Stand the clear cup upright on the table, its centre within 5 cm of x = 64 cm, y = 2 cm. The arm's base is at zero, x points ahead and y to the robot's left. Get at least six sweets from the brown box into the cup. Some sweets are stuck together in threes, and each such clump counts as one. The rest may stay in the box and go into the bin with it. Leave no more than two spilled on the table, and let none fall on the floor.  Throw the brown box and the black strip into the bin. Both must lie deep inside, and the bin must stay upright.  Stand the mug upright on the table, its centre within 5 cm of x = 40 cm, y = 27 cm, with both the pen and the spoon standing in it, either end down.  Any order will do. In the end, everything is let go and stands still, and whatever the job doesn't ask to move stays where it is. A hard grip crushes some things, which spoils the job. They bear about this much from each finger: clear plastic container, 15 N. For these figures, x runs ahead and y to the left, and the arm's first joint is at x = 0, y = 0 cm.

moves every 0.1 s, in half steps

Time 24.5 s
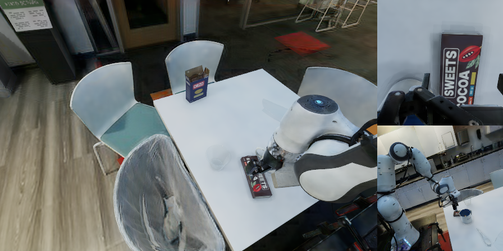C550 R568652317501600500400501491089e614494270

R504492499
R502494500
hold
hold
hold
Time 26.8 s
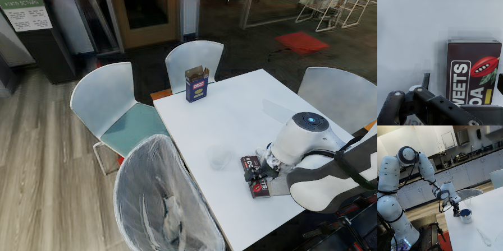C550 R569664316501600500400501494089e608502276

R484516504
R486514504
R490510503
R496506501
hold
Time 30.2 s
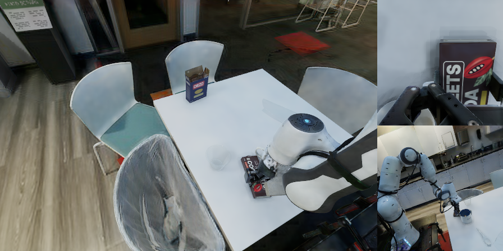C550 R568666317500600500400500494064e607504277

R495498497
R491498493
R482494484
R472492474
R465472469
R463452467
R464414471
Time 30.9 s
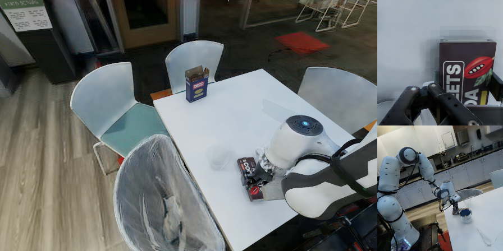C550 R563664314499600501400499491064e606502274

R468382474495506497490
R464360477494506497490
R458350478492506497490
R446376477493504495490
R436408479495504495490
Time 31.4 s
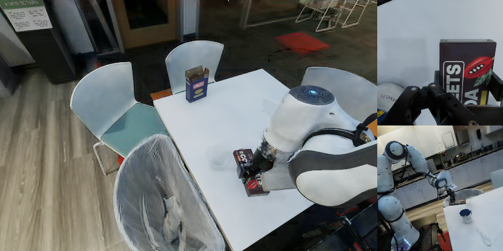C550 R553640309498600496400497492064e616490263

R429440482495504495490
R428482488497504492490
R432508493497506492490
R439526496499506492490
R445536500499506492490
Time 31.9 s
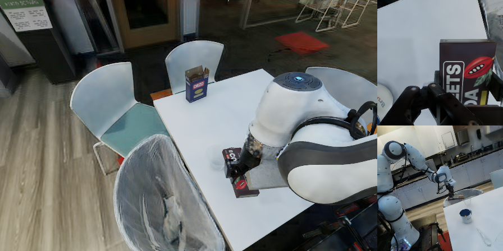C550 R542634306497600494400497491064e616490261

R460534502499506492490
R466532503499506492490
R470530502499506492490
R472528502499506494490
R472528500499504494490
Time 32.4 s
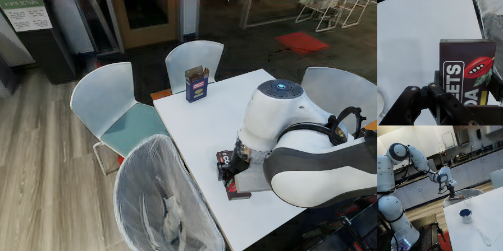C550 R537638305498600494400498491064e611493262

R474528500497504494490
R474528500497506494490
R474528500497506494490
R478522501497506494490
R482518501499506496490
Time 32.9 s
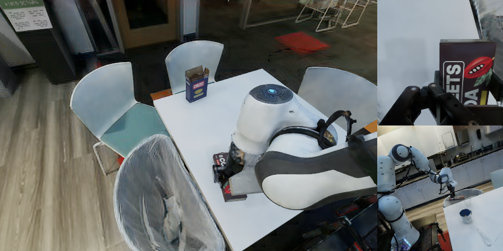C550 R535640305499600494400498491064e609495263

R486514500499506496490
R488512500499506496490
R488512500499506496490
R488512500499506496490
R490512501499506496490
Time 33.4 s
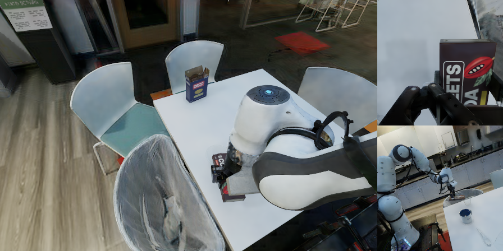C550 R534641305499600493400499492064e608496263

R494510501
R496506503
hold
hold
R504496501
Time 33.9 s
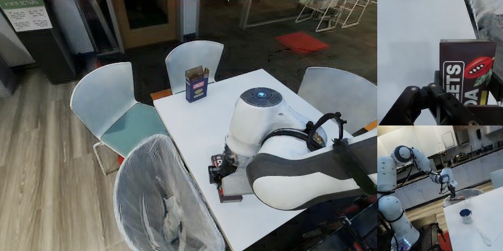C550 R533642305500600493400500494064e606498264

R504496501
R506496501
R506496501
R506496501
R504496501
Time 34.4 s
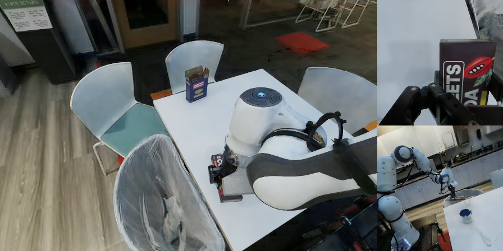C550 R533642305501600493400500494064e606498264

R504496499
R504496497
R504496497
R504496497
R504498497
R504498497
R504500497
hold
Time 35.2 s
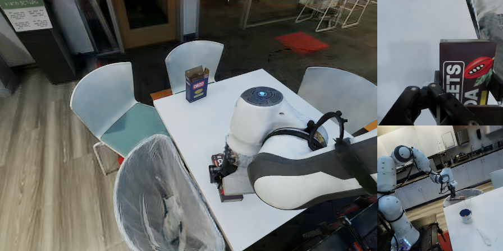C550 R533642305501600493400500494064e607497264

hold
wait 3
R498496502494500501490
R498492502490500499490
R499480504476500499490
R493470509464500499490
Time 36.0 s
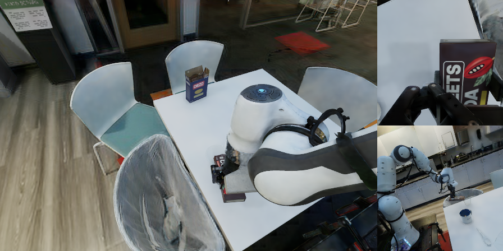C550 R535641305503600491400502495064e607497264

R486466514458498502490
R480468517458496504490
R478478513466496505490
R475490508473496506490
R472500504477496505490
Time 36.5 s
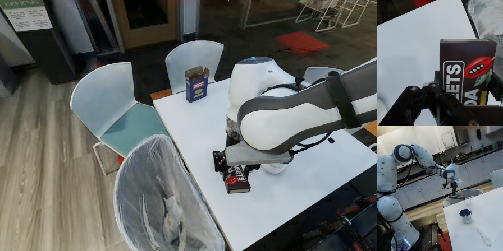C550 R537634307504596471400503495064e610497270

R472504502478496505490
R472506504478498505490
R473504508478498505490
R473502510479498507490
R473502512479498507490
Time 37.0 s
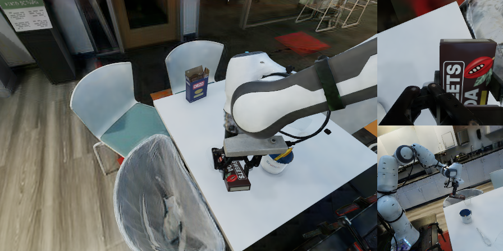C550 R536632307506593463400504495064e610499273

R473502512479498507490
R473502512479498507490
R473502512479498507490
R471502510477498507490
R471502512477498507490
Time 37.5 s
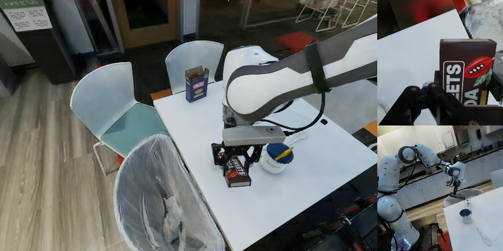C550 R537630309506589454400504495064e609502277

R472502514477498507490
R472500516475498508490
R472498518471498508490
R471498522469500508490
R469498525467500509490
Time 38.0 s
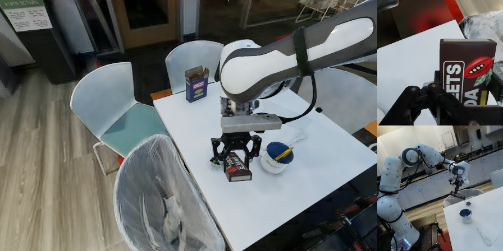C550 R537627310507583445400505494064e609505282

R469504523475500510490
R470510516481498509490
R469514508487498510490
R470512502491498509490
R472512502491500509490
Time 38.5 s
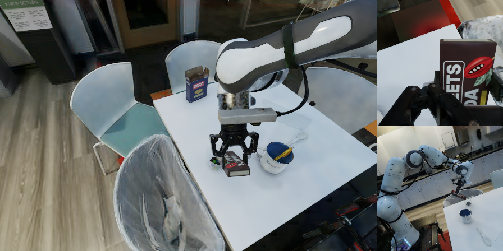C550 R536626313507578438400504494064e608510286

R476510503491500509490
R480510505493500507490
R489510506495500505490
R493506505
hold
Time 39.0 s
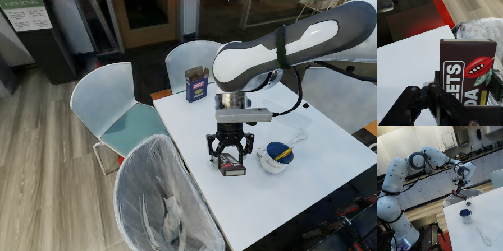C550 R533628313504576435400500494064e607514288

hold
R501496496
R501496496
R504496497
R504498497
R506498497
R506498497
R506498497
R506498497
R506498497
R506498497
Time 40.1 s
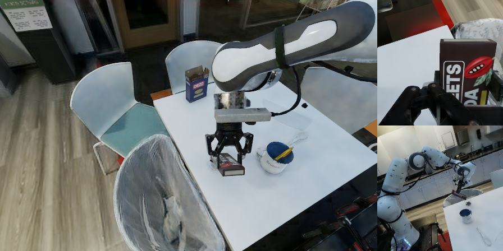C550 R532628313504576435400500494064e607514289

R504498497
R504498499
hold
hold
hold
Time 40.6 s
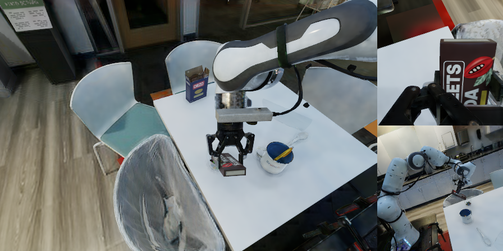C550 R533627313504576435400500493064e607513288

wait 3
R498504498506500501490
R499506492510500501490
R499512482525500503490
R502516471537500503490
R505518463547500502490
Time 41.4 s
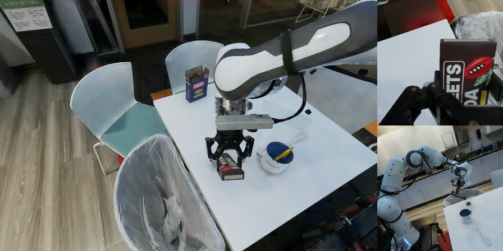C550 R532629312503581441400500494064e607510285

R510516456551500501490
R514516458553500503490
R519518461553500503490
R492522475549492503490
R462524485543486504490
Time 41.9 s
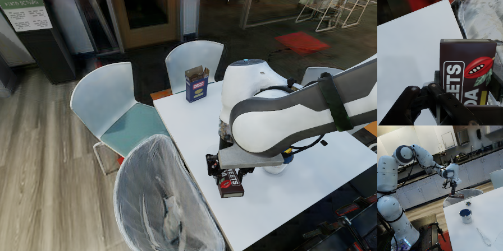C550 R531634304503596472400501492064e608499270

R449522497533486505490
R430524506527484504490
R417530514525482505490
R404538520527478504490
R390544519525478505490
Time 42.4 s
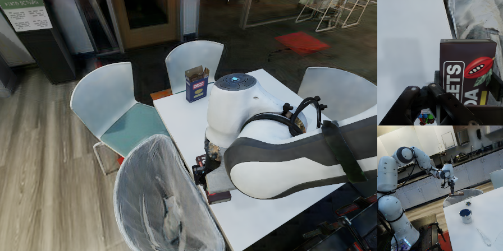C550 R520636302502599489402500481064e604501265

R381548519523480505490
R379548519521482505490
R380552521517486504490
R380554521510492503490
R386554522506496501490
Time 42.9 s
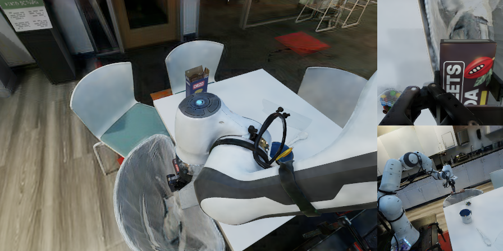C550 R502641302500600499404499473064e594511263

R410548521
R428550518
R441548514
R447546511
R455544508
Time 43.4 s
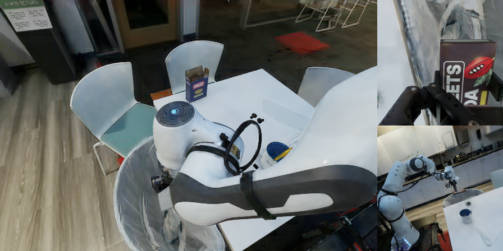C550 R492647304499600500404499473064e588521264

R461540508
R465536507
R469532506
R471530506
R473530506
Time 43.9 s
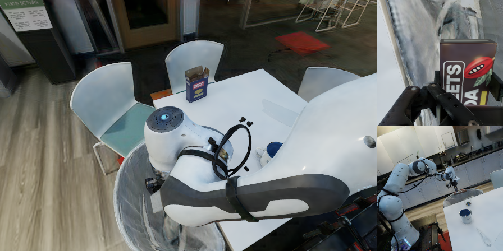C550 R488650304499600500404499473064e586527265

R477530505
R480526505
R486522504
R488518504
R492516503
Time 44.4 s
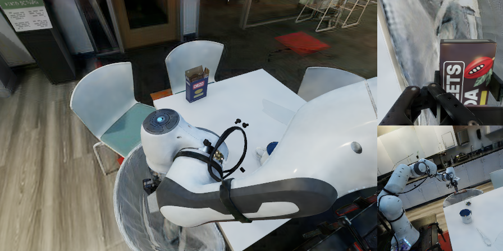C550 R486652304499600500404499473064e585530265

R492516503
R492514503
R490510501
R492504501
R494498501
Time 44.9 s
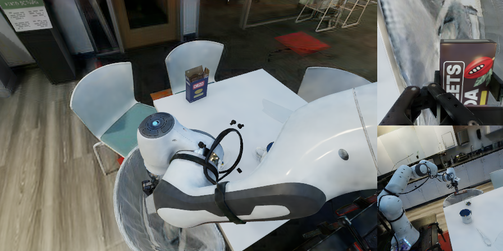C550 R485654305501600500404501472064e584533265

R498496500
R500496500
R502496500
R504498499
R504498497
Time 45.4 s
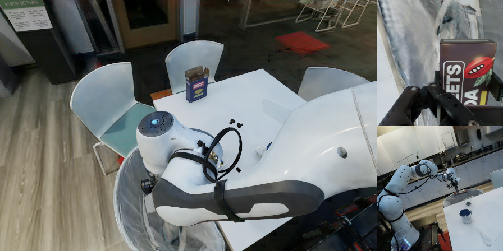C550 R485654305500600500404500472064e584534266

R504498497
R504498497
R504498497
R504498497
R504498499
R504498499
R504498499
R504498499
R504498499
R504498499
R504498499
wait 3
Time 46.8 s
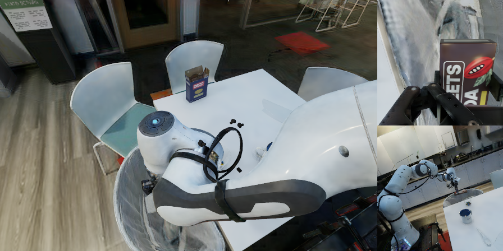C550 R485654305501600500404501472064e584533266

hold
hold
hold
hold
R498500500500500500525
R498500500500500500525
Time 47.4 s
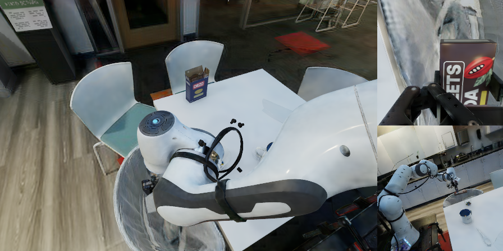C550 R485654305501600500404501472067e584533266

R500500500500500500525
R500500502500500500518
R511496505500500500508
R523494509
R549484517
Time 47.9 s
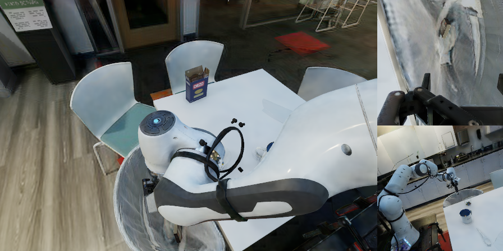C550 R487653305501600499404501473088e585531266

R572476526502498498500
R579474529
R587470530
R591468528502498500500
R597468529
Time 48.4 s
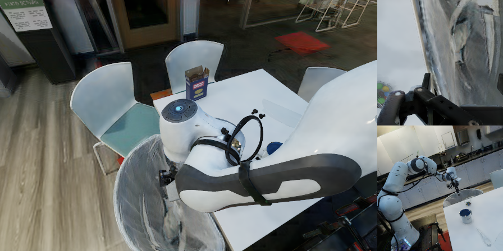C550 R500649310504600500404504473088e589521267

R573474518
R573474518502498500500
R576472522
R584470527502496500500
R591468532
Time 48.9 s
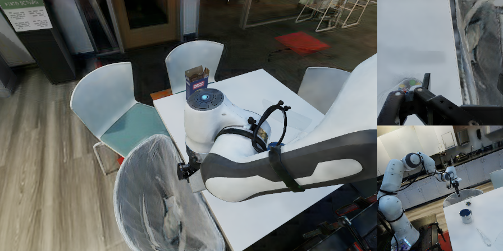C550 R514645314506600500404506473088e595511267

R596466533502498500500
R596464533
R566472523
R564472523502496502500
R568470525
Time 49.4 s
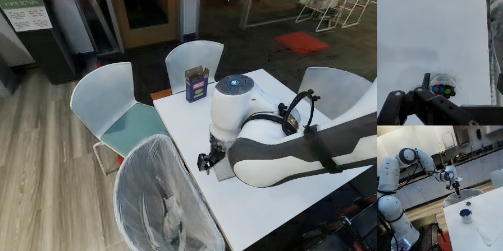C550 R530641319508600500404508473088e603502267

R577470532504496501500
R586466536
R590464536504498501500
R590462536
R588462534502498502500
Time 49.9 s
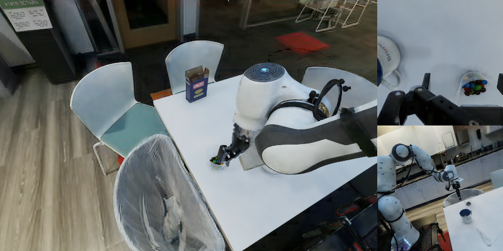C550 R546636325511599501404511473088e611495267

R588464534502498502500
R586464536
R586466538504498501500
R584470539
R578472536504498501500
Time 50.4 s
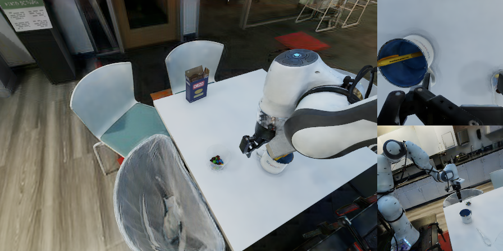C550 R563631330513599502404513473088e619489267

R559478530
R546488526
R534496526505496503500
R528502524505496503500
R524504525
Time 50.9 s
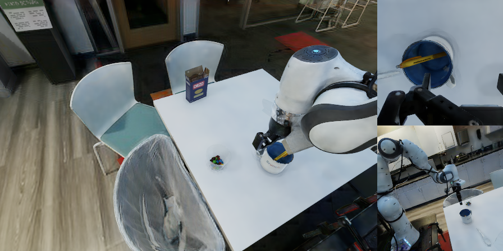C550 R573631332514599502405514473088e624487267

R518502526
R514500526
R512498527
R512498527
R512498525
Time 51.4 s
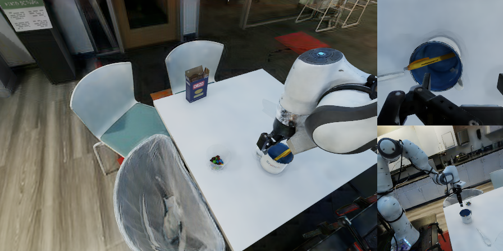C550 R577633333514599502405514473088e624487267

R507496523
R501494522
R497492521
R495490521
R495490521
